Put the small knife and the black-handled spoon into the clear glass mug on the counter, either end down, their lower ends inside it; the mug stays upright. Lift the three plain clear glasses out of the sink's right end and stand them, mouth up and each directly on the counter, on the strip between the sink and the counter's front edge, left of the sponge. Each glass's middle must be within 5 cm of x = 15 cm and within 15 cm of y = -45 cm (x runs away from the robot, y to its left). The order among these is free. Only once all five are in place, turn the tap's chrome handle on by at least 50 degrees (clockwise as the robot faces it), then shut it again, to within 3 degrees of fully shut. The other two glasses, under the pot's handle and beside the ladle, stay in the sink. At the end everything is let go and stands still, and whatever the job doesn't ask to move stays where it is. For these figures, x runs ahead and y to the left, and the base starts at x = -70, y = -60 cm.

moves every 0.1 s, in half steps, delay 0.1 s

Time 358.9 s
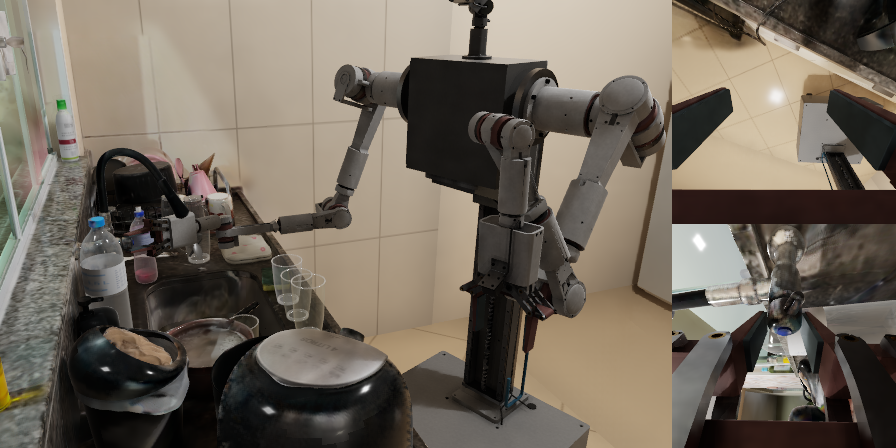C520 R376630570446492416504599488032e502645665 L565621444503600499432503573079e598614473 E466549

R500500502538498515490e469492548
R500500502539498513490e466490542
R500498502531500510490
R500498502523500509490
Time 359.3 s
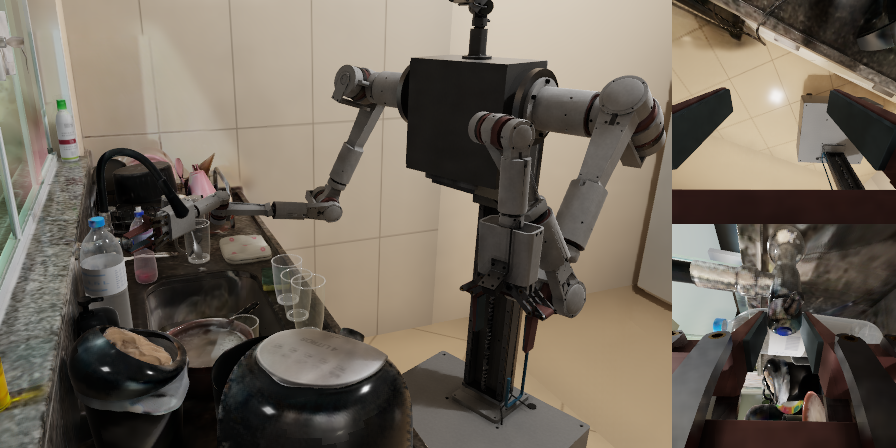C520 R376630570446511416494598518032e495644676 L565621444503600499432503573079e598614473 E466549

R500500502517500506490
R498498502515500506490
R498498500510500503490
R500498500
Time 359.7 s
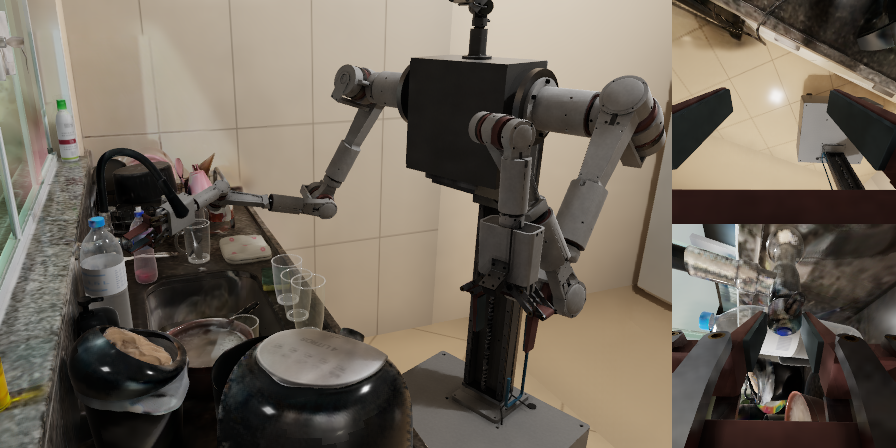C520 R376631571446520418490595530032e491642679 L565621444503600499432503573079e598614473 E466549

hold
hold
hold
R500500500500500500518
R500500502500500500518
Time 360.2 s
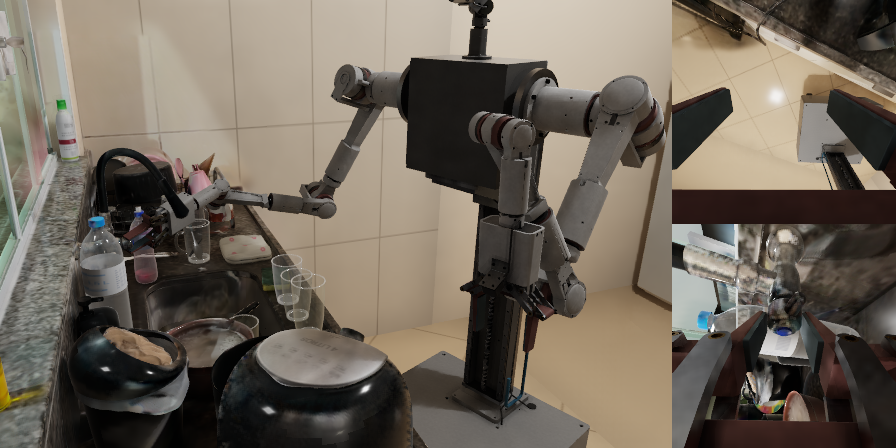C520 R376631571446520419490595531032e491642679 L565621444503600499432503573079e598614473 E466549

R500500500500500500515
hold
hold
hold
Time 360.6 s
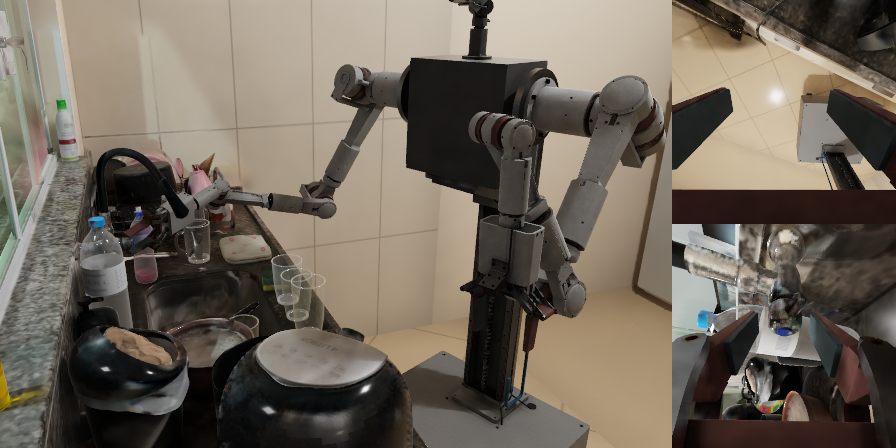C520 R376631571446520419489595531047e491642680 L565621444503600499432503573079e598614473 E466549

hold
R508496513
R519492527
R527490542
R533488553
R537490558
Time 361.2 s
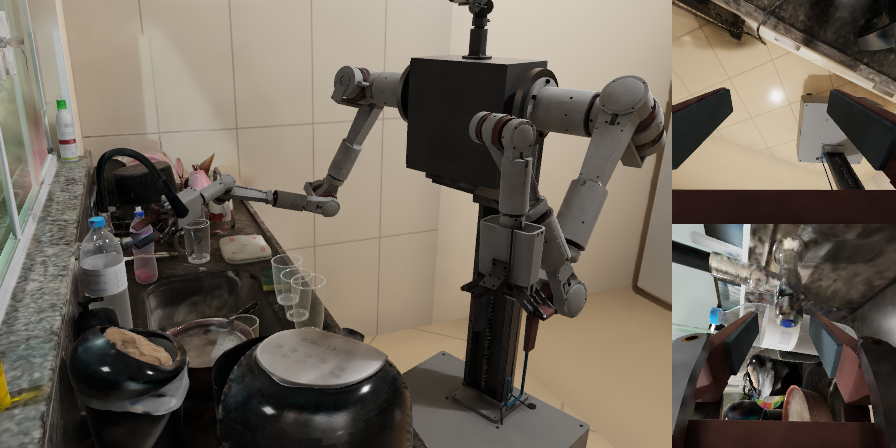C520 R380628577445520419488594531047e495642685 L566621444503600499432503573079e598614473 E466549

R536490558
R528492544
R520494531e526498520
R510498516e517500506
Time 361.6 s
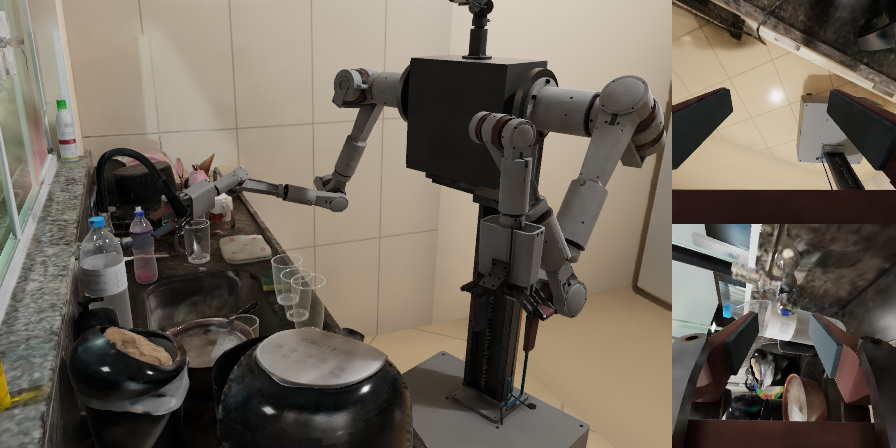C520 R386626587445520419488594531047e501642694 L566621444503600499432503573079e598614473 E466549

R501500504
hold
hold
hold
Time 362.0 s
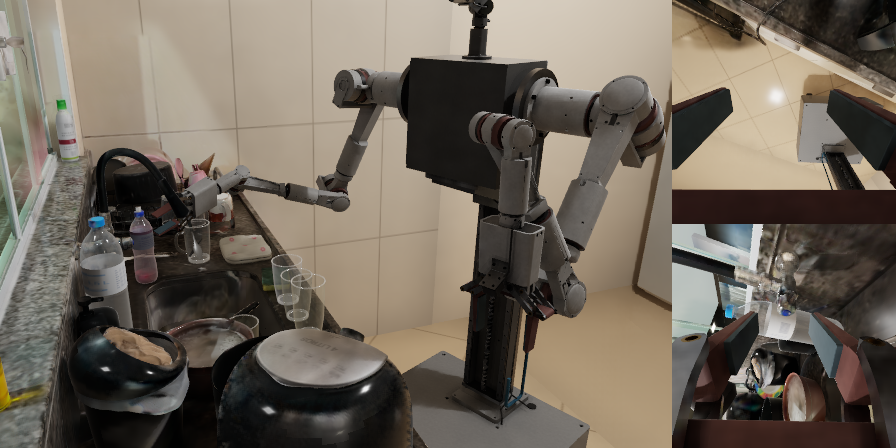C520 R387625589445520419489594531047e502642695 L566621444503600499432503573079e598614473 E466549

hold
hold
hold
hold
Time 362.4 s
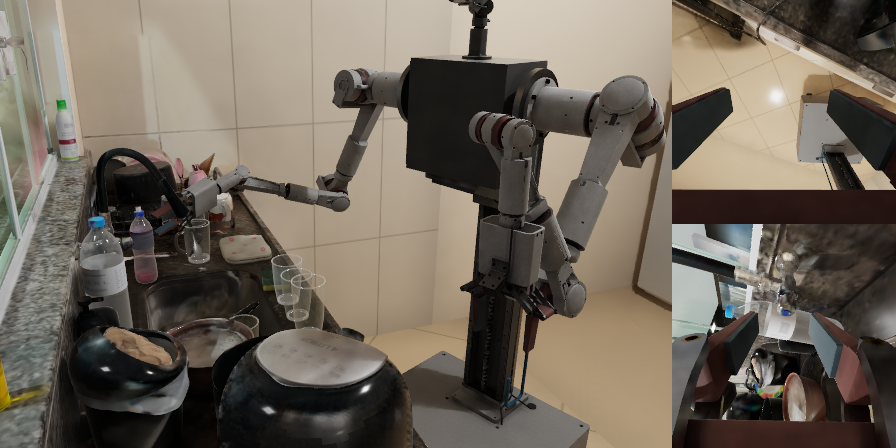C520 R387625589445520419489594531047e502642695 L566621444503600499432503573079e598614473 E466549

hold
hold
hold
hold
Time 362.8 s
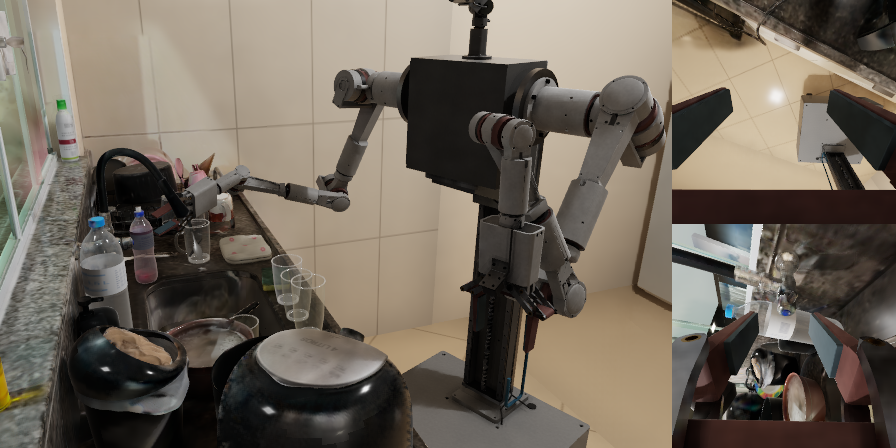C520 R387625589445520419489594531047e502642695 L566621444503600499432503573079e598614473 E466549

hold
hold
hold
hold
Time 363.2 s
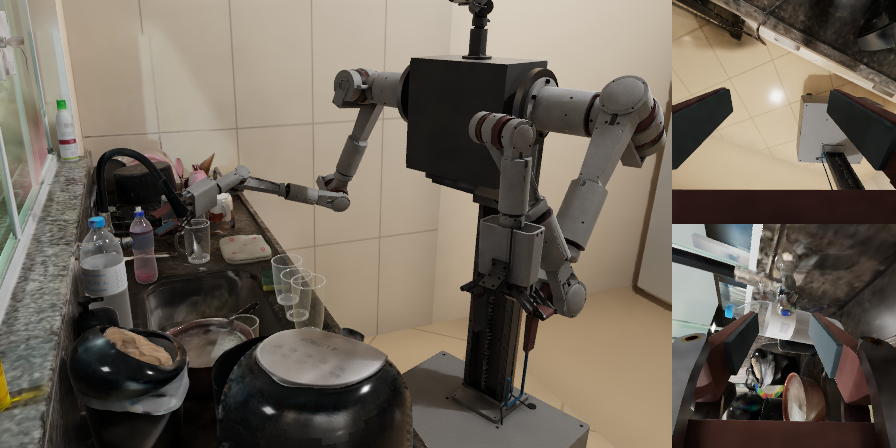C520 R387625589445520419489594531047e502642695 L566621444503600499432503573079e598614473 E466549

done
